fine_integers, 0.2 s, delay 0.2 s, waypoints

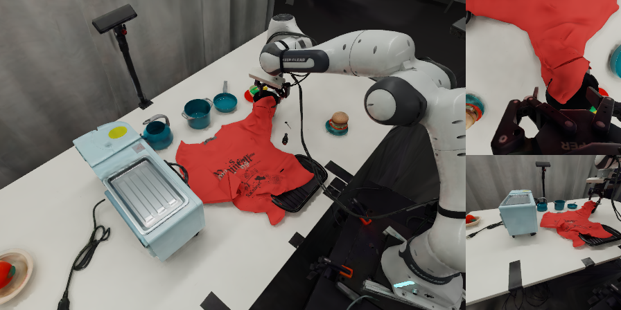R 679 -335 113, -2 2 -100, 100 2 -2, 88. Camera 334 481 893, 32 -50 -81, -83 -56 2
67949,-33549,11262,-21861,-22227,6,8820

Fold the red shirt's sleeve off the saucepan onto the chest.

68556,-34319,10481,-21899,-22524,55,8838
